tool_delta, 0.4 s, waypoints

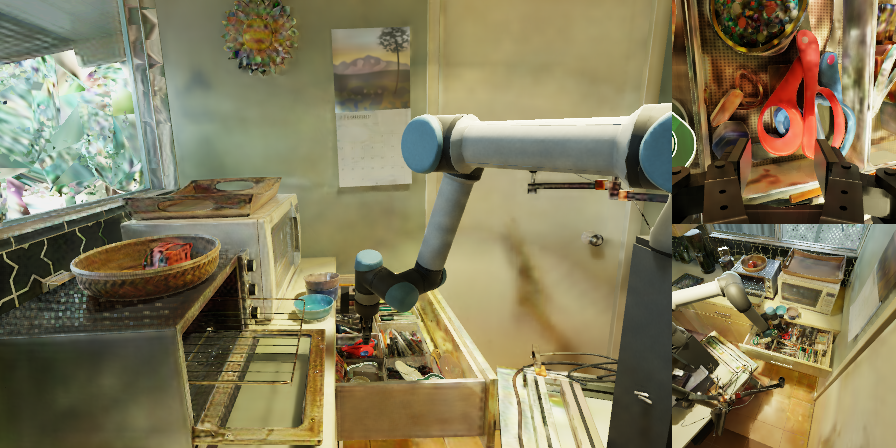R 69 591 1079, -3 95 32, 4 -32 95, 41. Camera 496, -1 21 98, 100 4 0

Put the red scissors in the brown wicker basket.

R503518561502497504499
